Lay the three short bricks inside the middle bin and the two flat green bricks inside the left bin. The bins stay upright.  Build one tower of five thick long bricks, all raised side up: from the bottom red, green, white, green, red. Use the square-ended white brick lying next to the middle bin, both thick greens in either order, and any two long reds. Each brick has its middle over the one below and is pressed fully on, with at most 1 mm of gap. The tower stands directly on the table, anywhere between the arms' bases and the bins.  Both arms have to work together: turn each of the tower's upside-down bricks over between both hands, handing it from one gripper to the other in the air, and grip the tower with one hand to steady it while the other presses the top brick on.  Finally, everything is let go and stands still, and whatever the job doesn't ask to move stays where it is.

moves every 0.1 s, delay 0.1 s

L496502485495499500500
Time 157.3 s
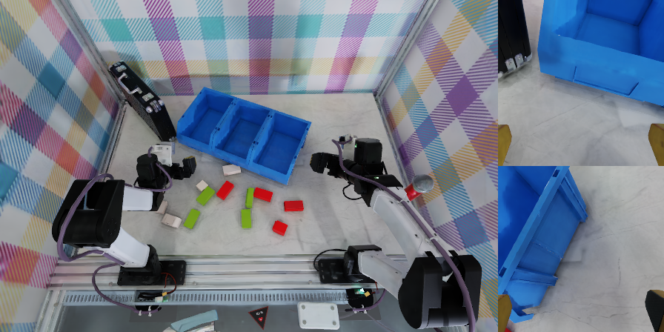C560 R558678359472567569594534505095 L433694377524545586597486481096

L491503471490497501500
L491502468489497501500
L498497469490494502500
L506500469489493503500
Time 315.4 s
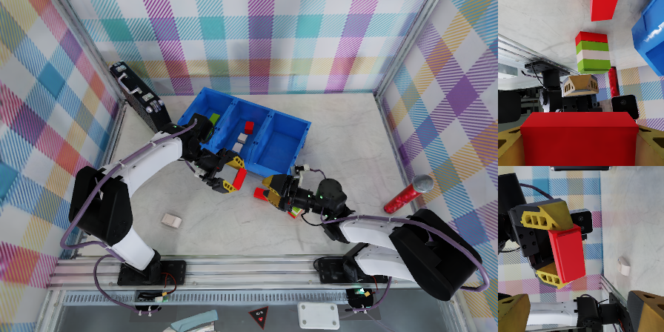C560 R504668332406506535506600499070 L489669338579555474536491593063

R486473501508496509500 L507467495497499484490
R486474504507497508500 L507468495498499484490
R486472504508498508500 L506468495498499485490
R489474503508498507500 L506471494497499484490
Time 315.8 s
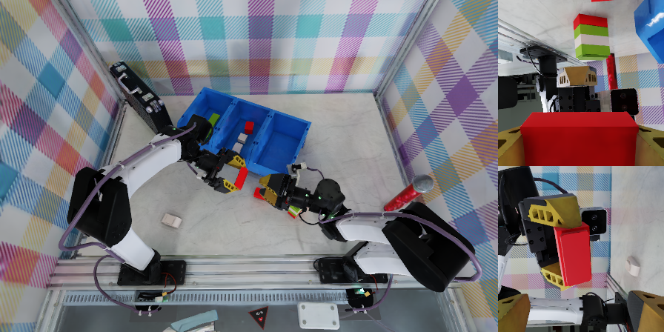C560 R501666332406502533503600502070 L491667337584546473534493594063

R492478502507498507500 L507472495495499483490
R493479501506498506500 L506474495496499485490
R493479501506498506500 L505473497498500487490
R494479501506498506500 L503472498501500489490
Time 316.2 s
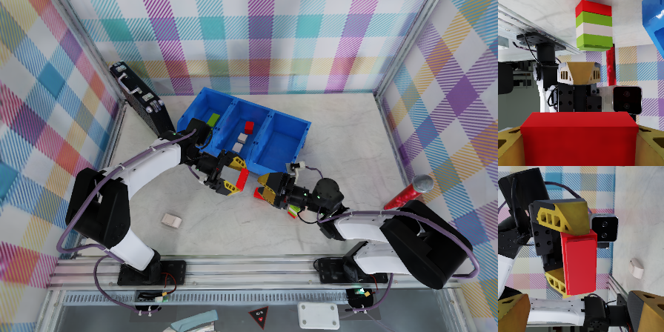C560 R501665332406501533502600503070 L492667337587540472532496595063

R493479501506498506500 L502473497501501491490
R494482500505498506500 L502475496501501492490
R496487499504498504500 L501475496501501492490
R499493499502499502500 L501477497502501493490
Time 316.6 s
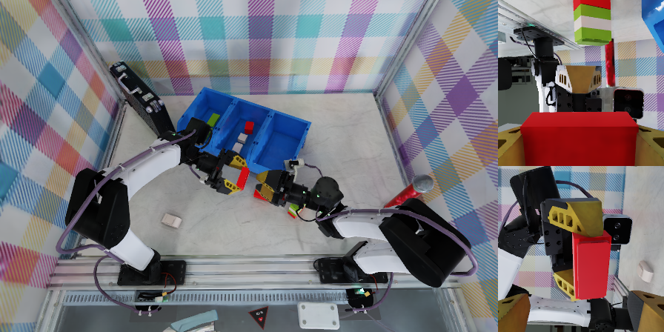C560 R499661333405496532498600507070 L492664336589536472532495595063

R500496499 L501484498501501494490
R500498499 L501492500501500497490
L501497501
hold
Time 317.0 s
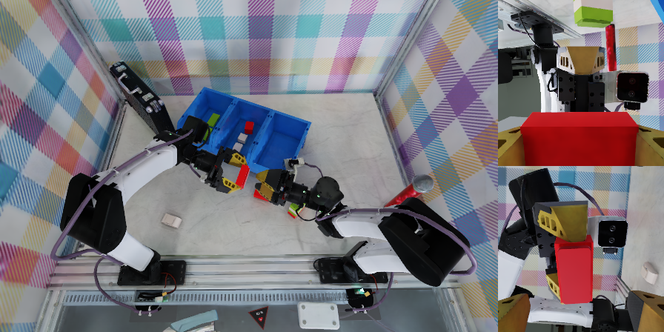C560 R499660333405495532497600508070 L493660336590532472532493595063

hold
hold
hold
hold
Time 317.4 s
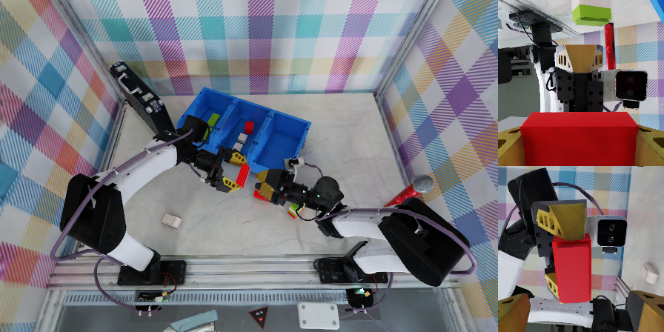C560 R499660333405495532497600508070 L493660336591532472532493595063

R493495504502501501500
R485490508503502503500
R478491509503501503500
R476497511
R480503510499502500500
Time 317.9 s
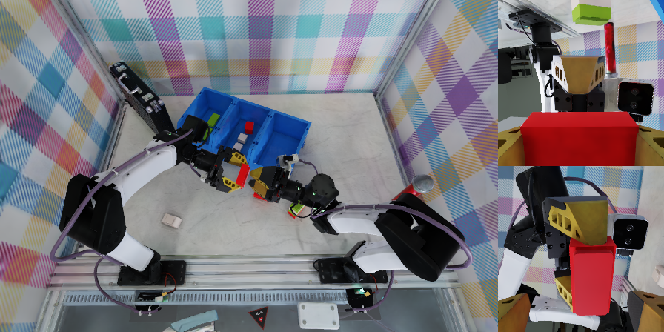C560 R494656333405491529494599511070 L493660336591532472532492595063

R482506508499501499500
R489508506
R494510505
R498509504499502499493
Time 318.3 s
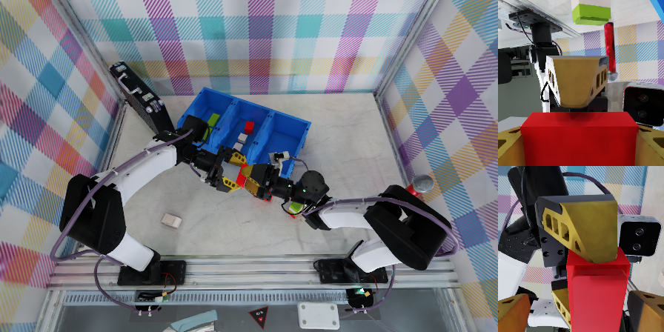C560 R488656334404491528494599511070 L493660336591532472532492595063

R499508505499502499493
R499508504499502499495
R499506504
R500505504
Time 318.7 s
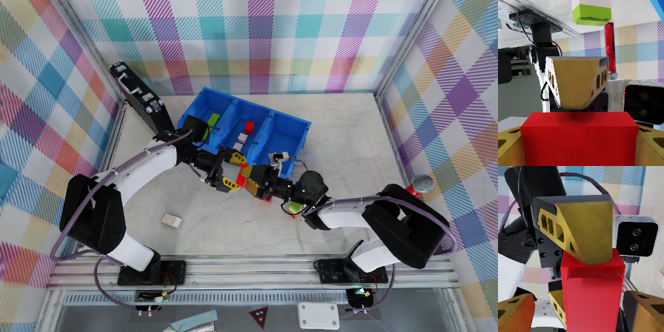C560 R488657335404492528494599510063 L493660336591532472532493595063

R500503502
R500501501500501500492
R500501500501501500492
hold
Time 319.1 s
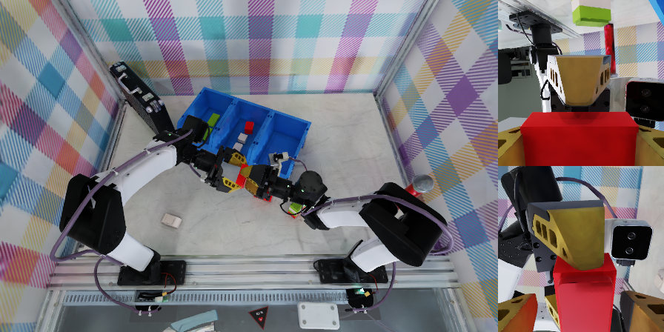C560 R488658336405492530494599510056 L493660336591532473531493595063

hold
hold
hold
R500502500500500499489
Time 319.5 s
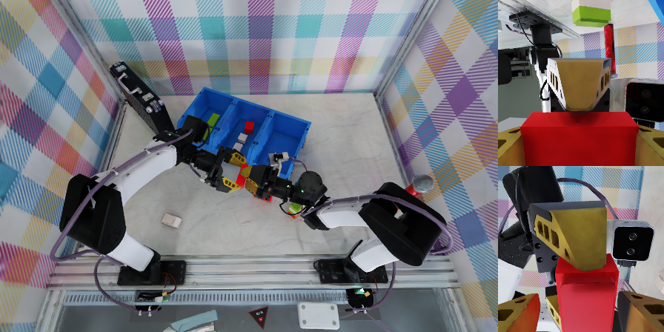C560 R488658336405491530494599510056 L493660336591532473531493595063

R500502499500500499489
R500502500500500499460
R500502500500500499460
R500498500500500500470
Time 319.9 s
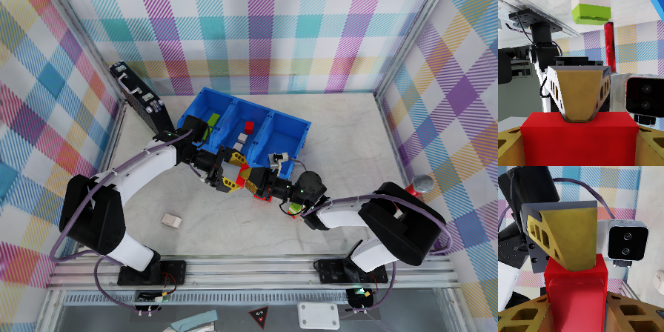C560 R488658336405492530495599510031 L493660336591532473531492595063

R500499500500500500470
R500499500500500500470 L500502500499500501524
L499501500499500500524
R499500499499499500490 L497502496499502501521
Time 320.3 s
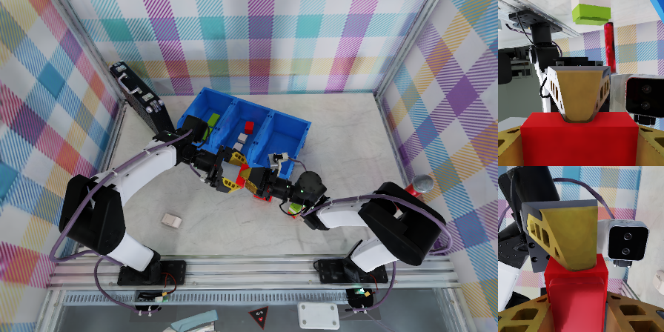C560 R488658336405492530495599510031 L493660336591532473531492595075

R498502499499498499490 L496502492498503501500
R509513496495499495490 L490500497499503501500
R520523494491500491490 L485496504
R527531491489500489490 L483493509
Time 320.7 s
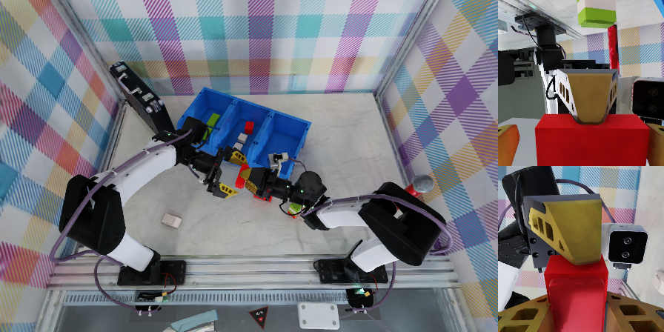C560 R489659335405493530496600509031 L491660335590533471533492594085

R530530491486502484490 L490495511500501499500
R528528490483502480490 L497498508499500499500
R526523487481502477490 L501500506500501499500
R526526486478503474490 L502502506502501500500
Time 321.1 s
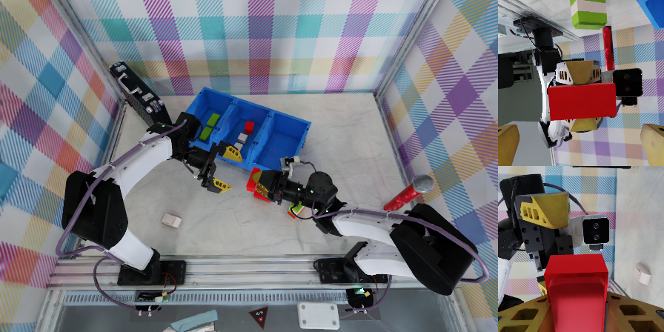C560 R498660333407507535508600501031 L487659338590534473532490594085

R525530490476505471490 L502504505509503502500
R528529493476507469490 L502506503516504504500
R531528495477509469490 L506508501522506505500
R533525495479510470490 L510509498526507505500
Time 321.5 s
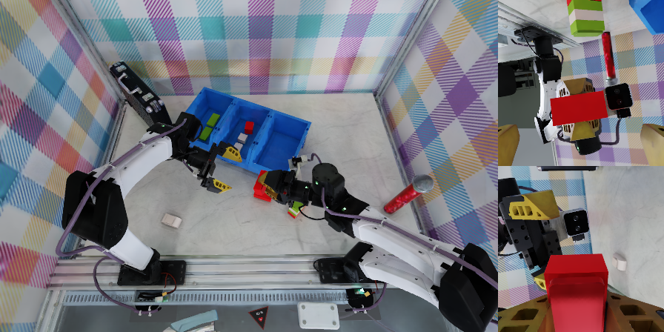C560 R503660331412532536529595485031 L487661339588540475534483593085

R533527493479510471490 L513508494529508505496
R532528491479509471490 L513509494530508505500
R531527489479508472490 L512510497531508505500
R530525487479507472490 L513510499532507505500
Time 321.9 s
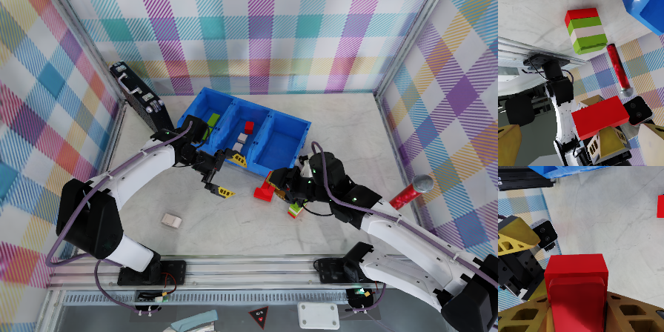C560 R509662331424553537545584471031 L490664335584550478542467584082

R530525486479507473490 L513511499532507506500
R530523484480507473490 L514509500532507506500
R530522484480507473490 L514508502533507505495
R531521484480508474490 L514508503533507505495
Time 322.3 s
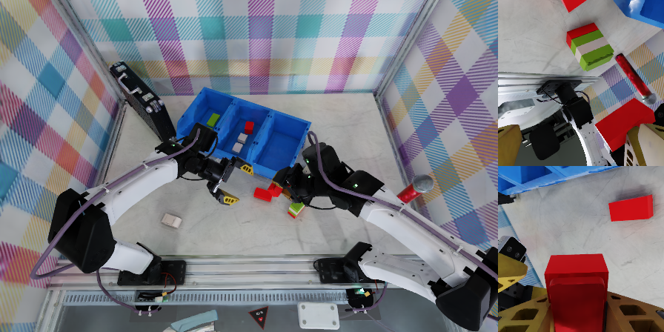C560 R515665330442575531561566456031 L494669332578562487553448567080

R532521485480509474490 L513508503533507505495
R533521484480510474490 L514506504534507505500
R532521484480510474490 L514506505534506505500
R532521484480510474490 L515505505534506504500
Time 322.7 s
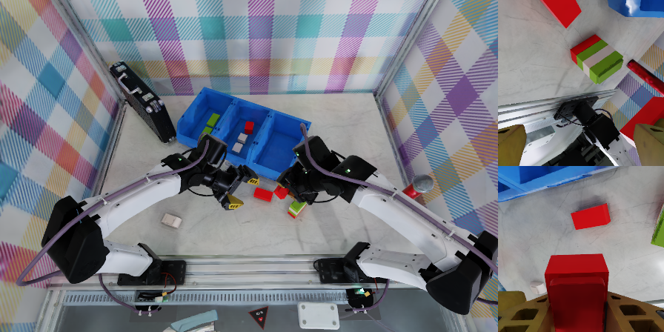C560 R521668329461589524570546445031 L498674328572569498562437547076

R530521485480510475490 L515504507534506504500
R529521486481509476490 L516502508535506504500
R528522486481509476490 L517500508535506503495
R529522485481509476490 L517499508536506503495
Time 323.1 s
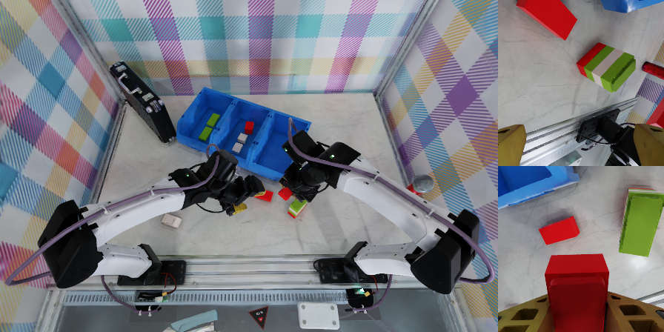C560 R524673330479597514573525436031 L501678325567574510570433524074

R535528484481510477490 L516498508535506503500
R541534483481511477490 L517497509535505502500
R537527482484510481490 L514492512528503500500
R529524485488506486490 L514491511528503500500
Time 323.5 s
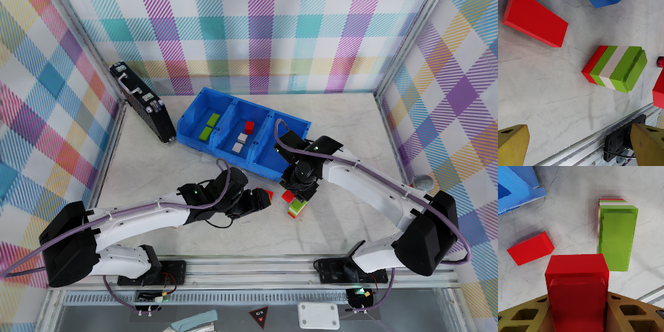C560 R528679330491599506572510431031 L504682323564574521575434503071

R520520488492502491490 L516492510530504500500
R518516489493502492490 L518496505532505502495
R516513491494502493490 L518498504533505503495
R514510491494502494490 L519499507534505503500
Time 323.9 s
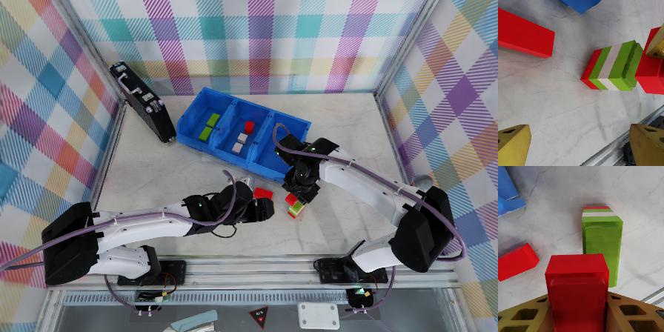C560 R530682330495600504572506430031 L507684320564569535577439479067

R515510491494502494490 L518502507534504504500
R515510490493503493490 L518502507534504504500
R515509489493503493490 L519499506534504503500
R513508489493502494490 L519497506534504502495
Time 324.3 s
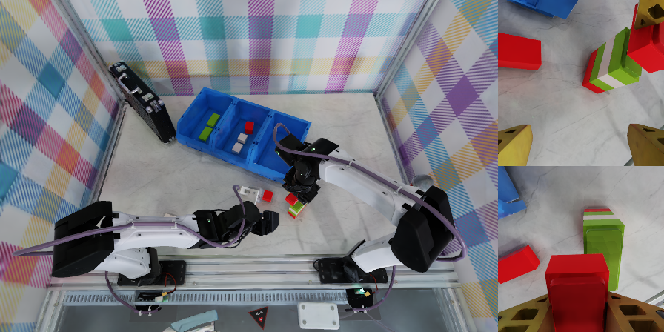C560 R531683330496600503571505430031 L511689318563562547578454457067

R512505489494502495490 L519497505534504502495
R510503491495502496490 L519496504533504502500
R507501493497501497490 L519495503533504501500
R504500495498501498490 L517495499533505500500
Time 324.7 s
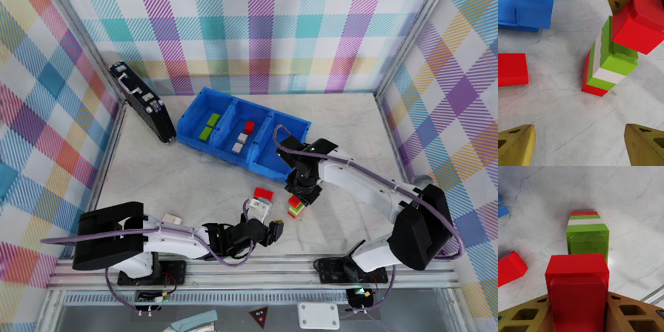C560 R533685328500600499571500429031 L515693316563552558576474440063

R502500497 L516497496533505500500
L518495496531505499495
L521491498527504497495
L519486501522503495500
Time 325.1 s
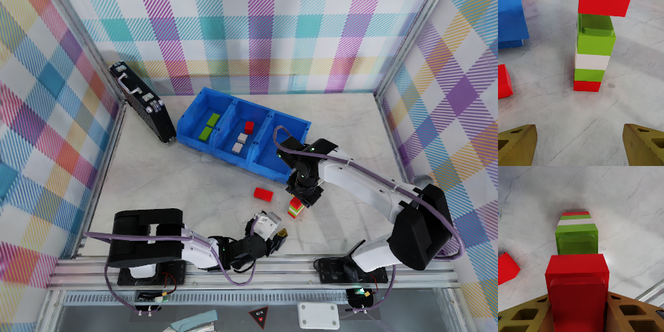C560 R534685327501600498571498429031 L519698313566542563571493430060

L516483506515500494500
L513482509510499493500
L513483511507498493500
L513487512505498494500
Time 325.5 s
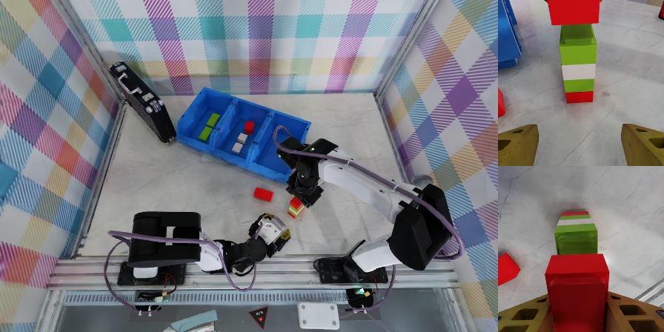C560 R534685327501600498570498429031 L522697313569533565568502427058

L513490513504498494500
L512491514504498495500
L512492511503499495500
L512491507503500495500
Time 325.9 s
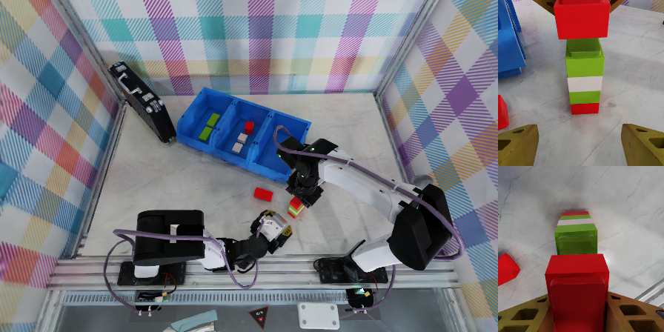C560 R534685327501600498570498429031 L522697317568531567570503428058

L511491504502500495500
L510492502502500495500
L510493502502500495500
L510493502502500495500
